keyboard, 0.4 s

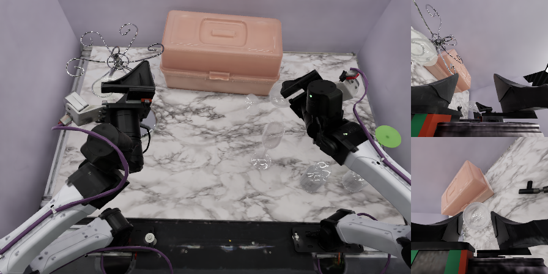R 273 666 518, 12 34 93, 70 64 -32, 67. L -129 516 428, -18 -16 97, 33 -94 -9, 91. Camera 936, 3 87 49, 100 -3 0

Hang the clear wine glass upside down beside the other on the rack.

R> a58 r24 s8 i10 q4 j24 x41 L> d107 f27 w12 k2 e10 l9
